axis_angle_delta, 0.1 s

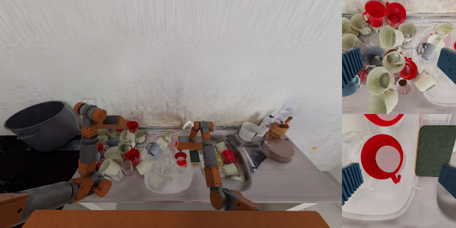R 513 -102 209, 9 8 -99, 2 -100 -7, 88. L 527 319 434, 50 0 -87, -1 -100 0, 88. Base. Camera 56 1 925, 77 1 -63, 1 -100 -1

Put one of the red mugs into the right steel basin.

right position: 0.0 0.0 0.0; gripper: 8.2
left position: 0.0 0.0 0.0; rotation: 0.48 0.80 0.37 0.1
base: 0.0 0.0 0.0
